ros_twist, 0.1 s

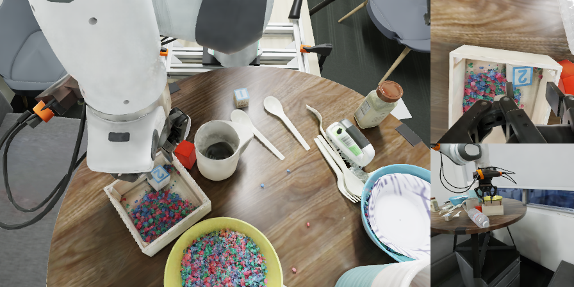R 538 -152 83, 2 -2 -100, -73 68 -2, 42. Camera 727 -50 535, -45 -1 -89, -2 100 0

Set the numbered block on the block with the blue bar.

twist: {linear: {x: 0.005, y: -0.008, z: -0.029}, angular: {x: 0.00, y: 0.00, z: 0.00}}
gripper: {position: 0.043}
